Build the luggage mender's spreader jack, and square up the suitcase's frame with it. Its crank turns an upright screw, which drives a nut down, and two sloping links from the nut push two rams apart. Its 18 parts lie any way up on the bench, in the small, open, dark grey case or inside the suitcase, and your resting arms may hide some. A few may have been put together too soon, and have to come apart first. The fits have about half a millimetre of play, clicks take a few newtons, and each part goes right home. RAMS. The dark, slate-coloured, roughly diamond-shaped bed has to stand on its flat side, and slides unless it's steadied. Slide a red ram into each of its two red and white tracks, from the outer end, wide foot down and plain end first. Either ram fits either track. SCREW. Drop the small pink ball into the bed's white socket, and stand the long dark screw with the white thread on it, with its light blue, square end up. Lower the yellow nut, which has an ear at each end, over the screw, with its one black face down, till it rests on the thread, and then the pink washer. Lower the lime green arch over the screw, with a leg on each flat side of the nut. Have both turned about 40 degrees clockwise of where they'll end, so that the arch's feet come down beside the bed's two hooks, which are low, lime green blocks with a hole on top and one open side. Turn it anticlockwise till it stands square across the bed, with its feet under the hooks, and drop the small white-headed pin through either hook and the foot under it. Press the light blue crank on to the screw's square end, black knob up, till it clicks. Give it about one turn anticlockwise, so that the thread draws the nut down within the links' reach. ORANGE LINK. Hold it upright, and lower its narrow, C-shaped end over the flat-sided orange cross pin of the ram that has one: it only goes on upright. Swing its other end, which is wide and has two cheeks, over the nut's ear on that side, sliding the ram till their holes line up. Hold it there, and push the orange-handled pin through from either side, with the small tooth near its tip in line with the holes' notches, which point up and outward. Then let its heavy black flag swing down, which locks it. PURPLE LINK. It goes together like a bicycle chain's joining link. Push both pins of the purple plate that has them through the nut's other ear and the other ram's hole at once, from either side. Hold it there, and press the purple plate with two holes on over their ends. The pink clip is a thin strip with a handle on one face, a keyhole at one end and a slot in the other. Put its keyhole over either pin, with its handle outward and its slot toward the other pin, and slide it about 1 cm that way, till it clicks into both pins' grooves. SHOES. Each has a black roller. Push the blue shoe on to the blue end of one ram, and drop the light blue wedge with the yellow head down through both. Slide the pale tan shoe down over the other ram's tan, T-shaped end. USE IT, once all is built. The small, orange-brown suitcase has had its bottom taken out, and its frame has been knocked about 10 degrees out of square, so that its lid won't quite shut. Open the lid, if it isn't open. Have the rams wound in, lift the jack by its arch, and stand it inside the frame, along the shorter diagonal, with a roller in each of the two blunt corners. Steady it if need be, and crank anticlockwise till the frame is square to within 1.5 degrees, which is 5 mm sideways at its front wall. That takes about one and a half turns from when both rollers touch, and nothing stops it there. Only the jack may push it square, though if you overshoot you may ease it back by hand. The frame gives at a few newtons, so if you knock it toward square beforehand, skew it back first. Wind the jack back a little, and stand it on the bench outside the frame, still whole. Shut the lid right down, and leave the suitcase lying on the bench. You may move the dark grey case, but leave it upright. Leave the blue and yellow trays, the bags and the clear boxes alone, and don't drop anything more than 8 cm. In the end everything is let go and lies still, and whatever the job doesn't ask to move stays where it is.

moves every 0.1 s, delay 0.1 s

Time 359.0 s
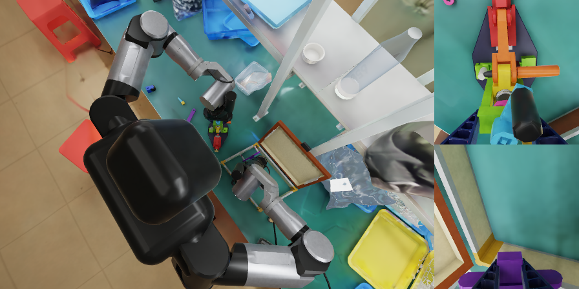C576 R540737293525587541427546449022e560645212 L500725331501600501599499490046e451627366

R460493524508466487490e498505513
R457491521509468487490e498505513
R457491517509470489490e498504512
R458492512507473490490e498503510
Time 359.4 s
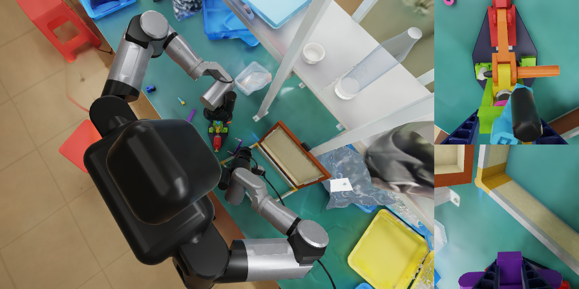C576 R524733303516576563467564431022e559647217 L500725331501600501599499490046e451627366

R464491508507477491490e498503509
R468492505506482493490e498503507
R476495502504487495490e499502505
R485498500502492497490e499501503
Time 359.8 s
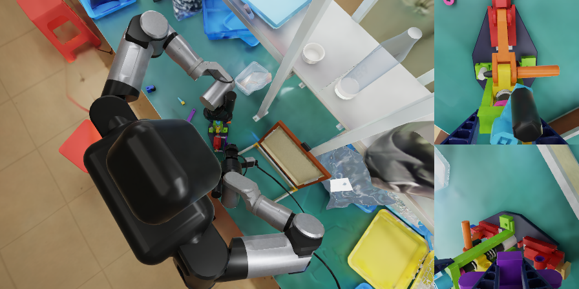C576 R512730306506569572493573432022e559648220 L500725331501600501599499490046e451627366

R494500499501496499490e500500501
R497500499
hold
hold
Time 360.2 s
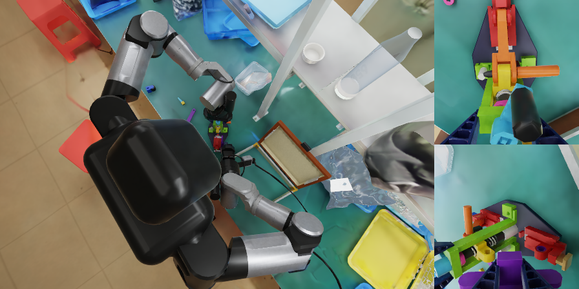C576 R510729306504568573495574432022e559648221 L500725331501600501599499490046e451627366

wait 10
R501501499499501499490e499502501
R501502497498502498490e498507501
R499501497499502498490e497508500
R498500499e498505501
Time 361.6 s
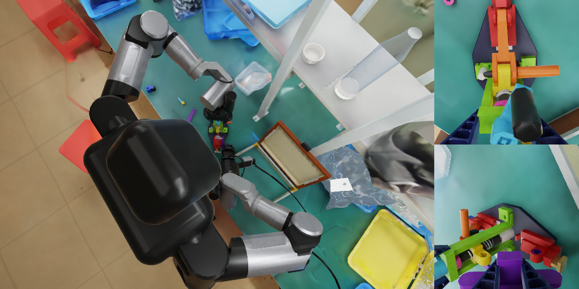C576 R511730305508569572496572431022e558649221 L500725331501600501599499490046e451627366

hold
hold
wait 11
R502504503
R504508507
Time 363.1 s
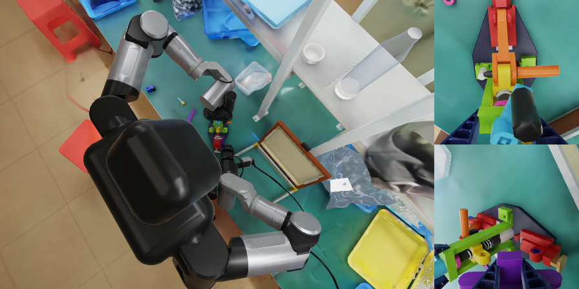C576 R510730305508569572496572431022e558651221 L500725331501600501599499490046e451627366

R505509509
R505509509e496513494
R505510509e495515492
R506510508
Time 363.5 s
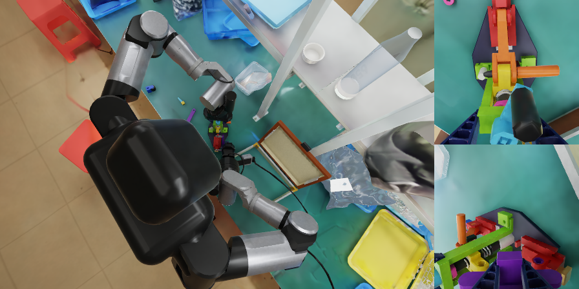C576 R512734309508569572496572431022e557653221 L500725331501600501599499490046e451627366

R506509509
R505509509
R506509509
R506510509499501500490e495510499
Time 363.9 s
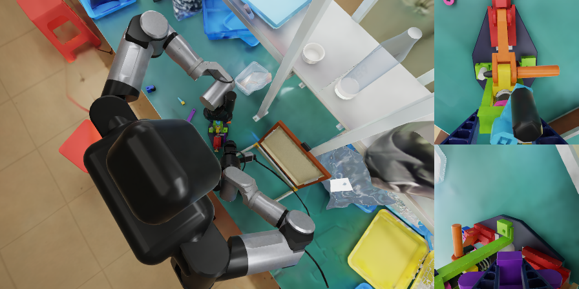C576 R514738312508569572496572431022e555656221 L500725331501600501599499490046e451627366

R506510509e495512498
R505509509
R504506505
R503505505
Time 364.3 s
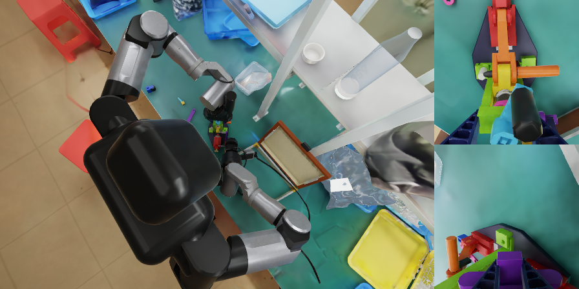C576 R515741315509570571496572431022e554659222 L500725331501600501599499490046e451627366

R503506506
R503506505
R500503503
R496501501
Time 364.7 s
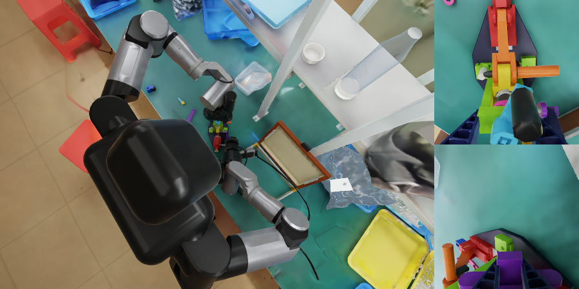C576 R516743317508570571496572431022e553660223 L500725331501600501599499490046e451627366

R495500501
R495500500
R494500500e496507497
R494500500e496507497
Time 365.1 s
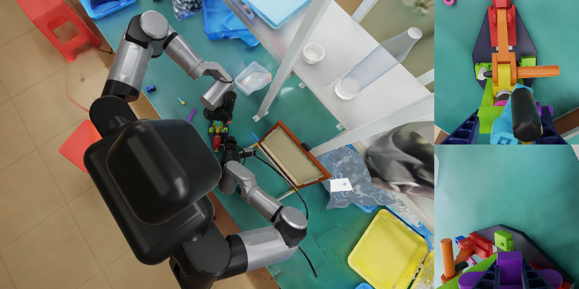C576 R514743317509569571496572431022e552661224 L500725331501600501599499490046e451627366

R494500500
R494500500
R496500500
R496500500
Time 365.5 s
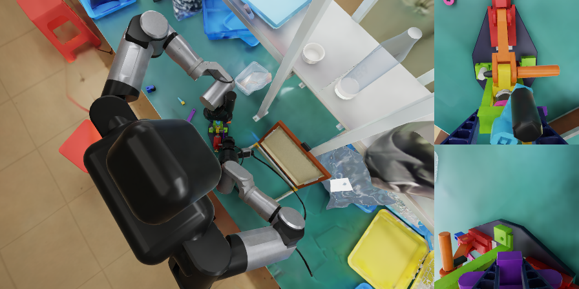C576 R512743317508570571495572431022e551663223 L500725331501600501599499490046e451627366

R496500500
R497500500
R497500500
R496500500
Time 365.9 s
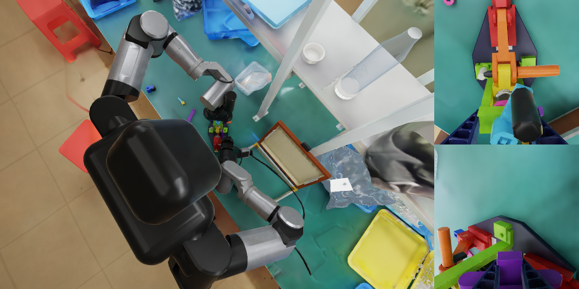C576 R511743317509570571495572431022e551664224 L501725331501600501599499490046e451627366

R495500500
R496501500
R496500500
R496500500
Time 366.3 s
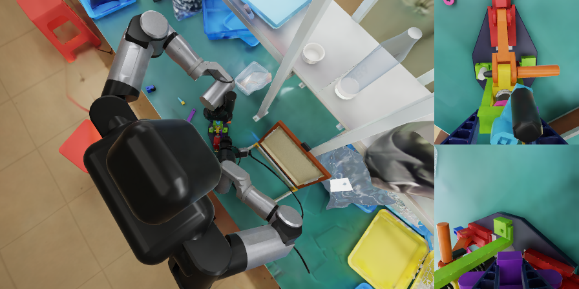C576 R509743317509570571495572431022e550664225 L501725331501600501599499490046e451627366

R496500500
R495500500
R495500500
R496501500
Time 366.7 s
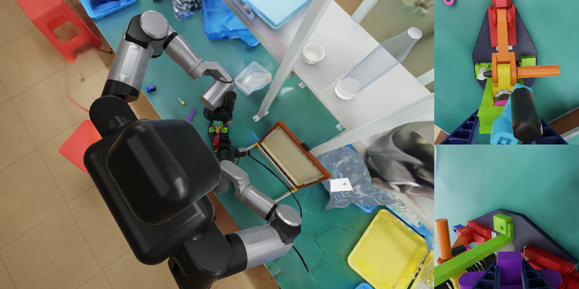C576 R507743317509570571495572431022e550665225 L501725331501600501599499490046e451627366

hold
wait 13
L500500500
hold
L500500500500500501514
